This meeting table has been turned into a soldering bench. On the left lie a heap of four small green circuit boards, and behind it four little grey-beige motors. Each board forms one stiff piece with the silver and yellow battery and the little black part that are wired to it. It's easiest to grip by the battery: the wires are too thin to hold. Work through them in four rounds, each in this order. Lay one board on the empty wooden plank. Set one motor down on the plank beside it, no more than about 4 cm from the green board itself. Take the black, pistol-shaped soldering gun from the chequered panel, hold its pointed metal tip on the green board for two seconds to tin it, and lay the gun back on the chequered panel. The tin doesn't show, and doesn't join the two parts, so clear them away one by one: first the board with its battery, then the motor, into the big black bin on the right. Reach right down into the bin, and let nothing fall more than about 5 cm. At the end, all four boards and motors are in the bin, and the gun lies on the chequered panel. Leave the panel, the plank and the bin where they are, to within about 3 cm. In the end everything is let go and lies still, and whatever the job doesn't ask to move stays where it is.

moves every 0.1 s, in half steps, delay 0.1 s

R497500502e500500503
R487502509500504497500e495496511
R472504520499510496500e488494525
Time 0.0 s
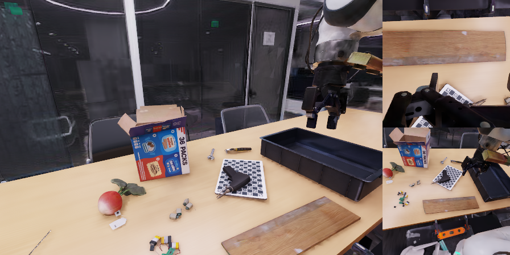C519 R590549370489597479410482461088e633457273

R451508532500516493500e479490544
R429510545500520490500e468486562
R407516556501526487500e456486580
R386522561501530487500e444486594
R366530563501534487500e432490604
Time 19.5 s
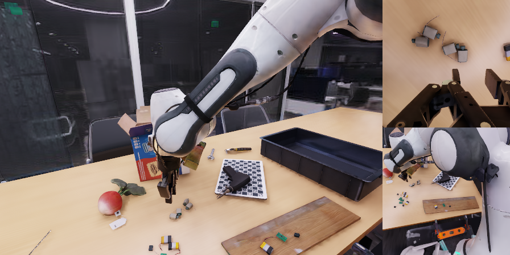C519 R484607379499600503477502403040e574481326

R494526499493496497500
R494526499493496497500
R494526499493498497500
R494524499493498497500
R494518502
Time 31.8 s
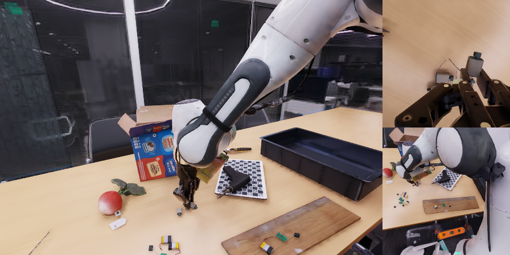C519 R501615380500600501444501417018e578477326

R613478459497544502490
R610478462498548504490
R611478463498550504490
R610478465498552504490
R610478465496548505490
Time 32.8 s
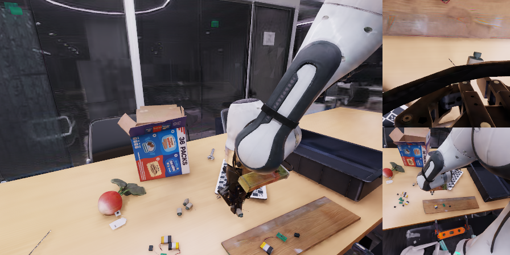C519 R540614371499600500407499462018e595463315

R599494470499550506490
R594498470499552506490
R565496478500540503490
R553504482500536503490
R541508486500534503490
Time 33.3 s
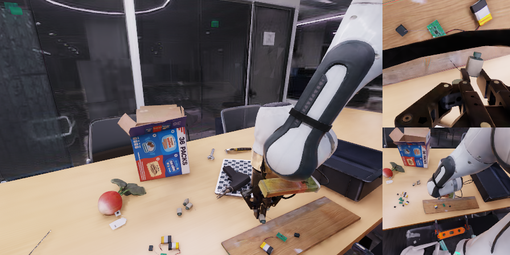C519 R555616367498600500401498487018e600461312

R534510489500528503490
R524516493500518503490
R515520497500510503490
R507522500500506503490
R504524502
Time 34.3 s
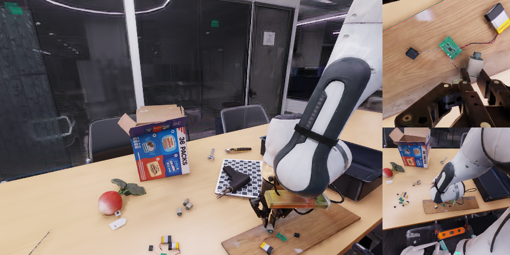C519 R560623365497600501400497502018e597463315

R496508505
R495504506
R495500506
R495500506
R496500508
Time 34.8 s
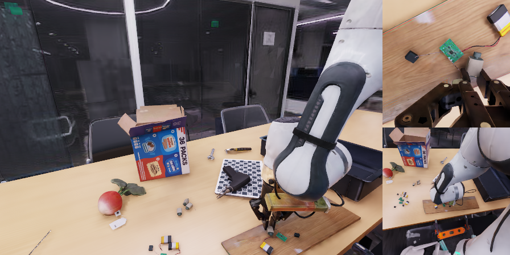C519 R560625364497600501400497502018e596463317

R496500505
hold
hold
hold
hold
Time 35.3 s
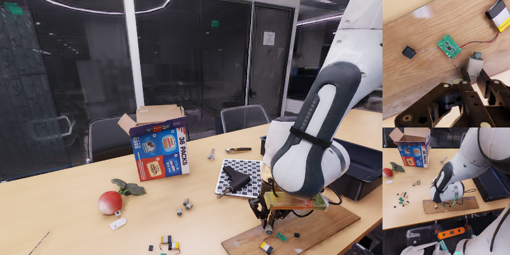C519 R560625366496600501400496501018e596464317

hold
hold
R502498499499500498515
R502498499499500498515
R502498499499500498515
R502496499500500500509
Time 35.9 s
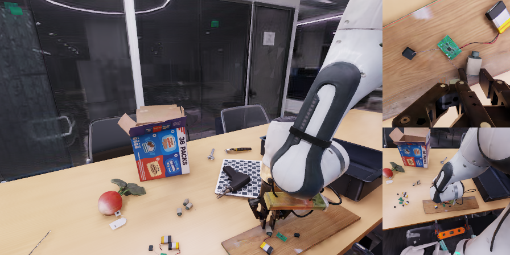C519 R560625365497600501400497501029e596464317

R503470500
R504444502
R499424523499496498500
R496412542500492497500
R490422563500486497500
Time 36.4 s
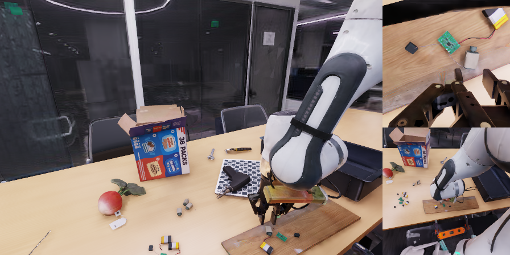C519 R560620367497600499400497500033e599462315

R489438579501484494500
R488460587501482494500
R488476594500484493500
R488490601500484493500
R489502606500486493500
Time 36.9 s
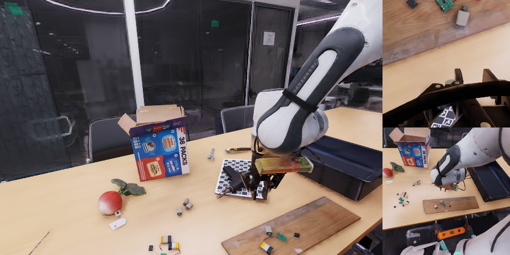C519 R556608381499600499400499492033e602460313

R488510608500484493500
R487514610500484493500
R486516608499484491500
R484516609499484491500
R483516612499482491500
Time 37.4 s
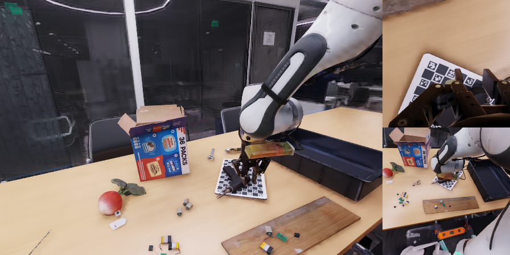C519 R553607400501600498401501483033e597466322

R483514612499482491500
R483516612499482491500
R483516612499482491500
R483518608499484491500
R484518599500484493500
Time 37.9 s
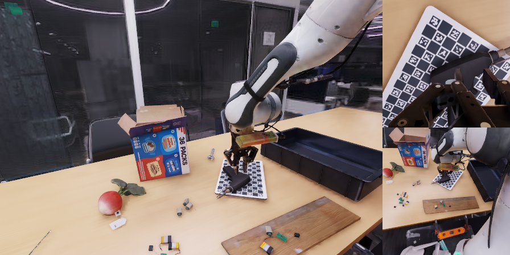C519 R550606418505600497404504473033e593473332

R487518585500486493500
R489518571500488493500
R491518560499490496500
R491518550499492496500
R494516543499494496500
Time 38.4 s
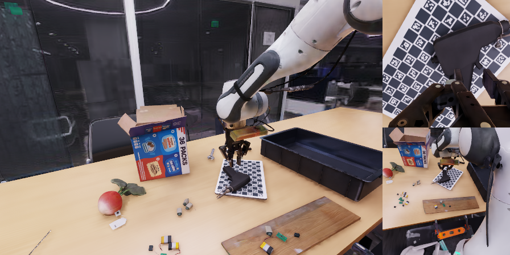C519 R548606429507600497405505468033e590479338

R494516536499494496500
R493516532500494497500
R495516531502494496500
R497516524502494496500
R498516521500496497500
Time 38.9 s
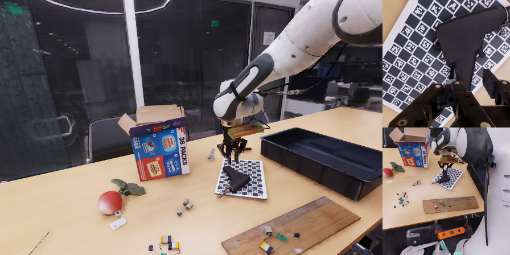C519 R547606434508600497406506466033e589483341

R498516521
R500516517
R499516513
R499516508
R497516507
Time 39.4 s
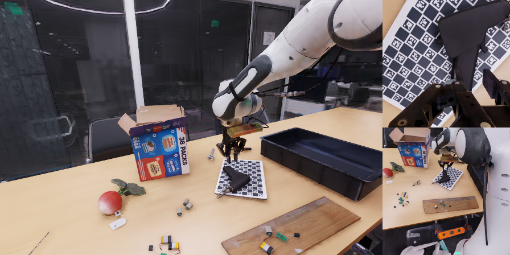C519 R547606436508600497406506465033e588485343

R499514506
R499514506
R501510504
R500504503
hold
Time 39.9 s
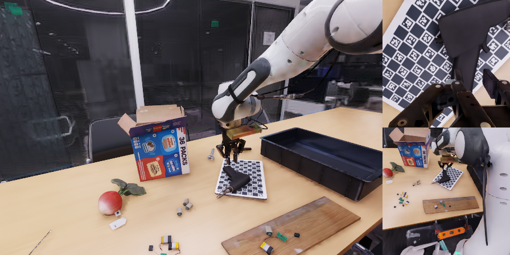C519 R547609437509600497407507464033e588486344

hold
hold
hold
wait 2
R502526499502500499540
R503548500502500499540
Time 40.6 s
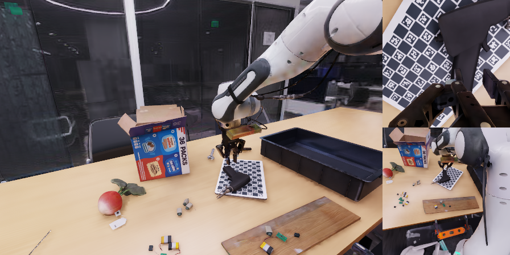C519 R547608437509600497407507464034e588486344

R501554502502502499540
R500560503502502499536
R501556504503502500527
R499550508504502502518
R497542510504502502509
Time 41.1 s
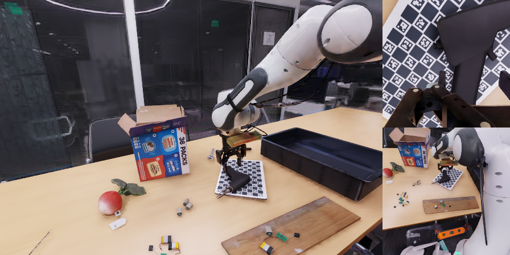C519 R548617436510599496407508463076e587489346

R499534508
R497528510
R497524510
R497524510
R497526510
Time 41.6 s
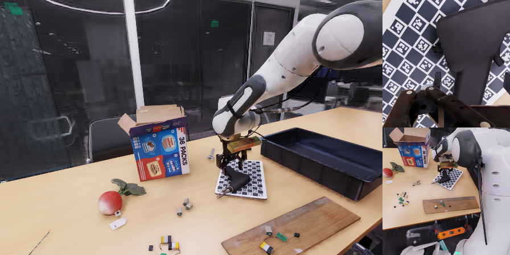C519 R548622436510599496407508463081e586492347

R495524511
R495518511
R494512509
R494508509
R494506509
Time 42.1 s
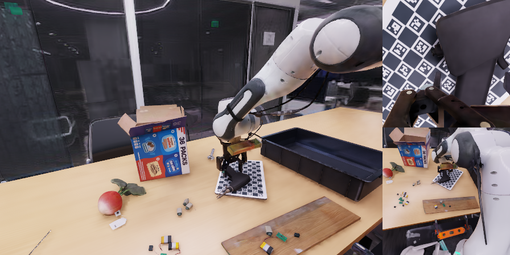C519 R549624436510599496407508463081e586493348

R494506509
R496506508
R498506504
R500504503
hold
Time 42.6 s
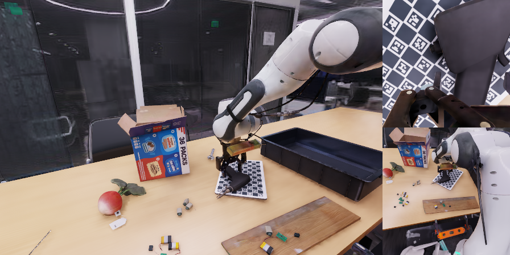C519 R548625437509600497407508464081e586494348

hold
hold
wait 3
R499500498500500500460
R499500498500500500460
R499500498500500500460
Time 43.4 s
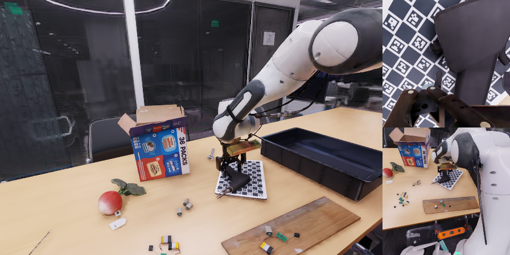C519 R548625437509600498407508464074e586494349

R499500498500500500460
R500500497500500500460
R500500497500500500460
R500500497500500500460
R500500497500500500460
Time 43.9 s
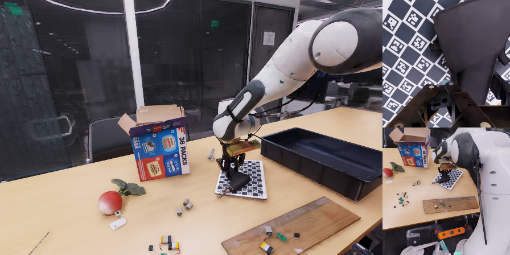C519 R548625437509600498407508464045e586494349

R500500497500500500460
R500500497
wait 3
R500472497
R500444497
R508418490
R515394480
R533388457503500493490
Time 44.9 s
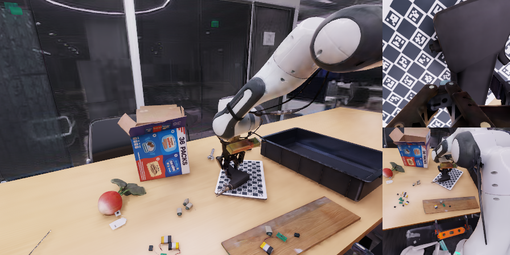C519 R547622438508600499407507465045e586492347

R551392440506500491490
R566406424510498486490
R575420413513498484490
R579434410517498486490
R579442408518498487490
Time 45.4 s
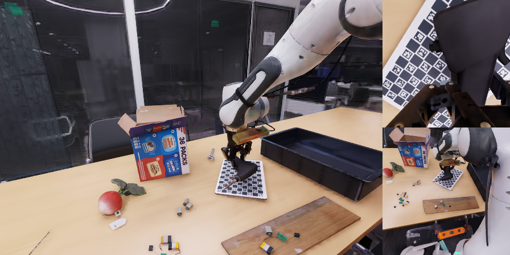C519 R554608431513599504407513465045e590479338

R581450406516498488490
R582452408516500488490
R580456409518500490490
R579458410518498490490
R576458410519498492490
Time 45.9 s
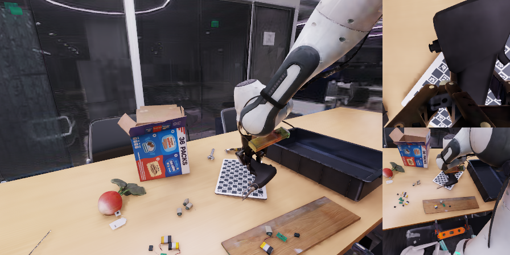C519 R567603417521597513409524467045e596468325

R574458411517498493490
R571458416517498493490
R564458423515498494490
R551462440514498495490
R543464450513498498490
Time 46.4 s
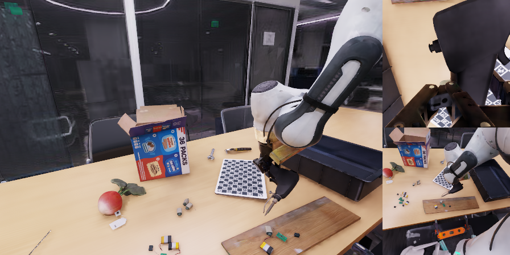C519 R579601402528594522411534469045e604460314

R536466460512498499490
R531468468510498498490
R527470476509498499490
R522470482509498499490
R521470488509498499490
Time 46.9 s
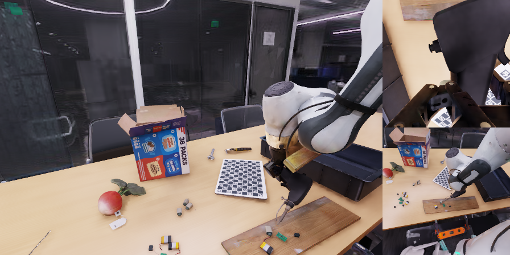C519 R585599394529592526412537470045e611457308

R519472492506498498490
R520472493506498498490
R521472492506500498490
R521472495508500497490
R519472499506500498490
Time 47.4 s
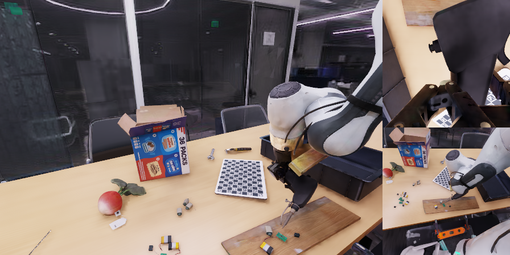C519 R586599392530591528412537470045e613457306

R517472503506498498490
R515472507
R513474508
R513474508
R512476506
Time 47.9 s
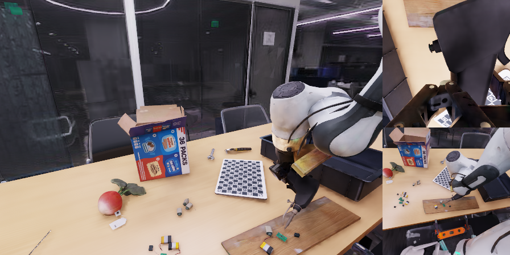C519 R587598391529591529412538470045e614456304

R510482503
R506490501
hold
hold
R497504500
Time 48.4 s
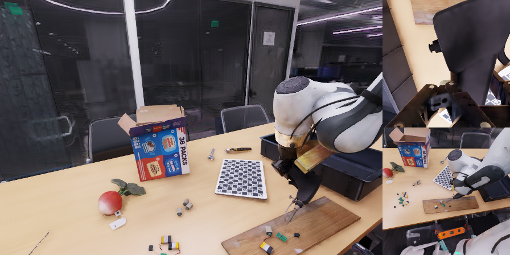C519 R588595392530590531412539471045e617455302

R498504501
R500504503
R500504503
R500504503
R500504503
R500504503
R500504503
R498502504
R498500504
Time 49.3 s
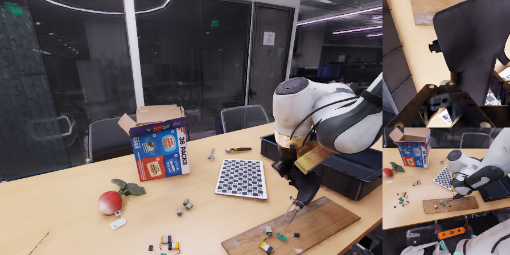C519 R589596391530590530413539471045e617456302

R498500504
R496498505
R496498505
R496518505
R496536505
R496548505
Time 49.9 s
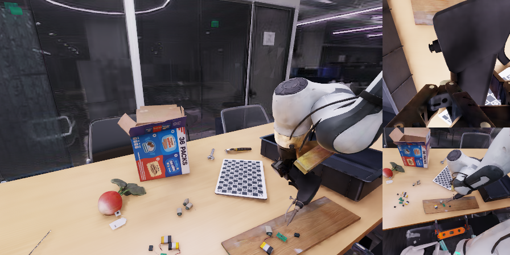C519 R589596392531590530413539470045e616456303

R496546505
R495542506
R495534506
R495530506
R496526505
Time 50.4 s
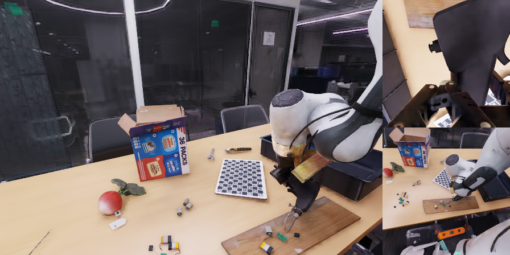C519 R588603392531590530414540470045e611457308

R497524502
R497524502
R497524502
R497520502
R498514501
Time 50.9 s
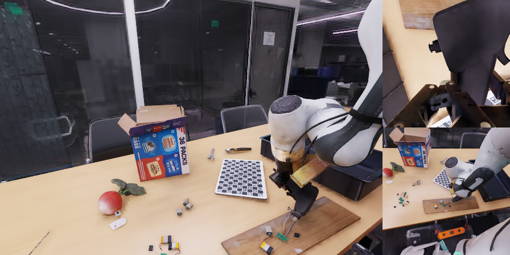C519 R588606392532590530414540470045e608459311

R498510501
R497506500
R497504500
R497506500
R499506498
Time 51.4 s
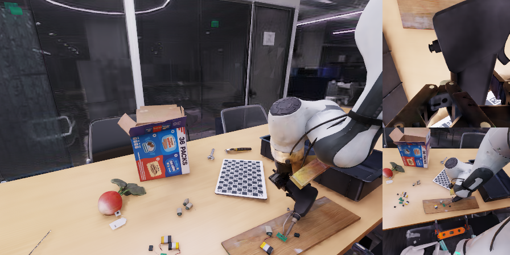C519 R588607393531590530414540470045e607459312

R500506497
R500504497
R502504496
R502502496
R501502494
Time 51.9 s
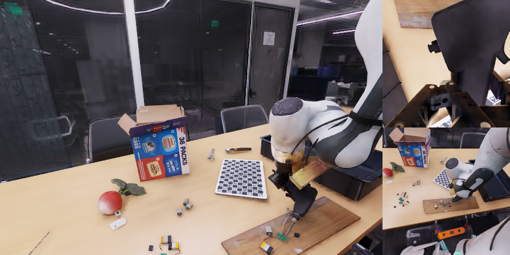C519 R588608393530590531413539471044e607459313

R501502494
R501502494
R501502494
R501502494
R501502494
R501502494
R499502496
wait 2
R501498504
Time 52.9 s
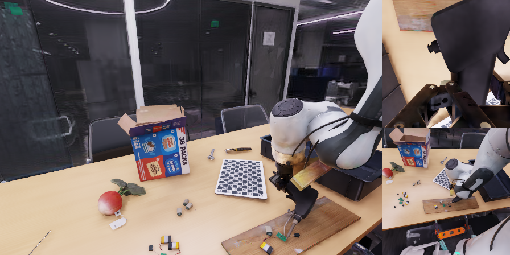C519 R588609392530590530413539471044e607459313

R501498504
R501498504
R501498504
R500498503
R500498503
R498498504
R498498504
R498498504
R498498504
R498498504
R498498504
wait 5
R500474500
R498446501
R483436522494502502490
R470432538489502505490
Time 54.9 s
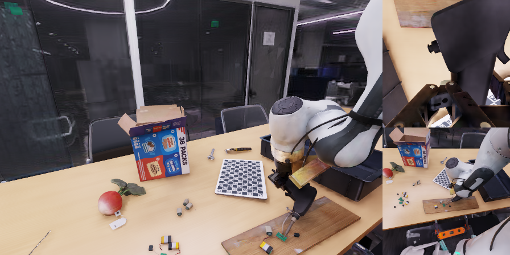C519 R587606394529591531412538471044e608459312

R458450554485502506490
R452470563483500507490
R450494567483500504490
R449514573482500503490
R446526577484500502490
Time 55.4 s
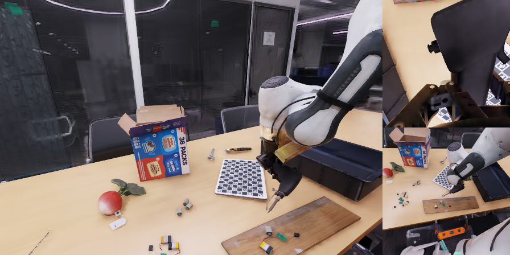C519 R579598404523594525409530471044e607459312

R446534580484500502490
R443536579482500503490
R440536579482500503490
R439534577481500504490
R436536577480500507490
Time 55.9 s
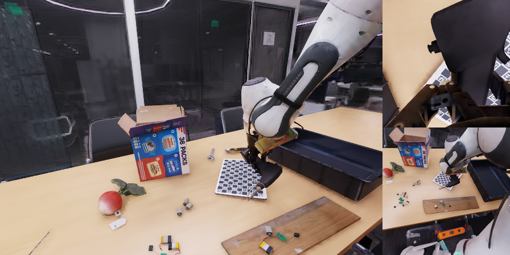C519 R568601418520596518408524470044e598466324

R433538572479500508490
R429542569477500509490
R427548563477500509490
R424554559477500509490
R433564547479500508490
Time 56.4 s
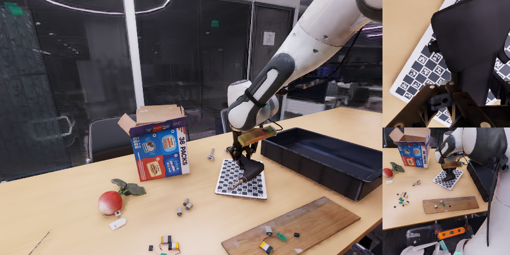C519 R557606431514599509406516469044e591477336

R442570536481500508490
R454568525485500506490
R470550514488498504490
R481542504490498502490
R485536496490498502490
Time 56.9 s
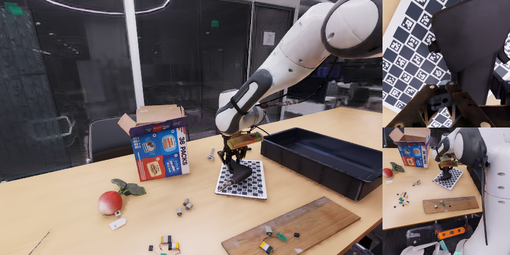C519 R549616438511599503406512469044e587488345

R489534491491498501490
R490532490491498501490
R492532489491498501490
R490530490492498503490
R490530490492498503490
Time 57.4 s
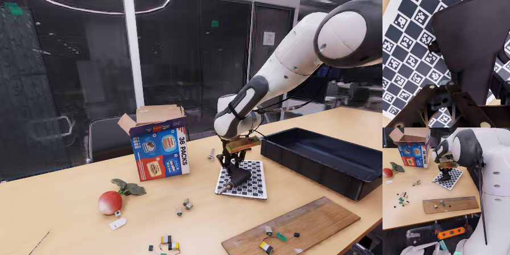C519 R549621439512599502406512469044e586491347

R491528491492498503490
R490524492495498503490
R490520492495498503490
R490514492495498503490
R490512492495500503490
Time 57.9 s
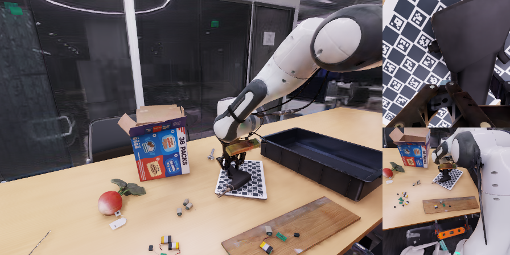C519 R549624438512599501406512468044e586493348

R490510492
R490510492495500503490
R493510493
R495508493
R498504497
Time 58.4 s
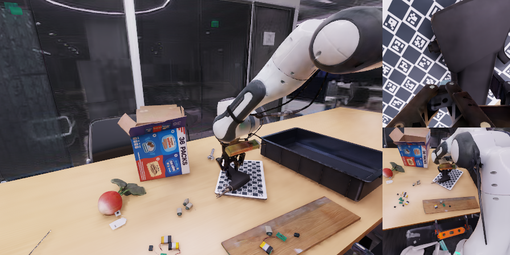C519 R548625438510599500406510468044e586494348

hold
hold
hold
R502498496
R502498496
hold
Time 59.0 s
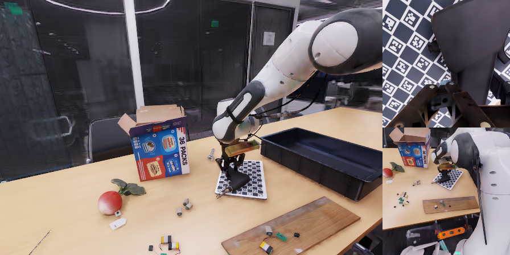C519 R547625438510599499406509468044e585494349

hold
hold
hold
R500498500500500500526
R500498500500500500526
R500498500500500500526
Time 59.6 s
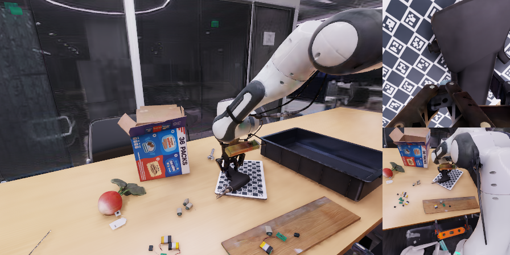C519 R548625438510599499406509468047e585494349

R502498499500500500521
R499474496500500500512
R497448492
R498434480500490500500
R499430467500478500500
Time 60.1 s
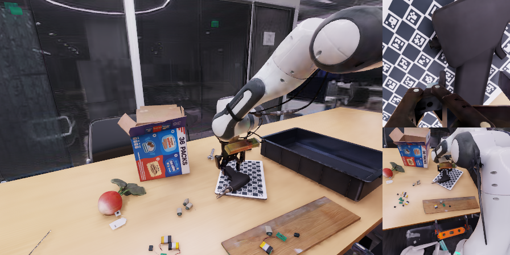C519 R547622438510599499406509468071e586493348

R505442448498464501500
R513458432497454500500
R521472419497446500500
R525478414500444500500
R528482407501442502500
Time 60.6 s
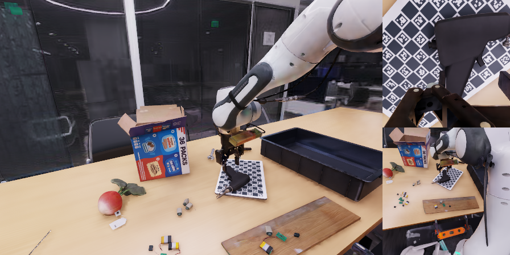C519 R545612431509600498416507446071e589484342

R529482399502442503500
R530484393502444503500
R531486390503448505500
R532488392503448505500
R531488395505446504500
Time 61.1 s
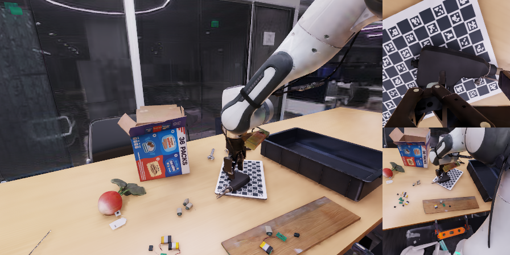C519 R547610414508600498439504421071e594475334

R530490400505444504500
R529490402505442504500
R528490404505442507500
R528488407505440507500
R528488407505440507500
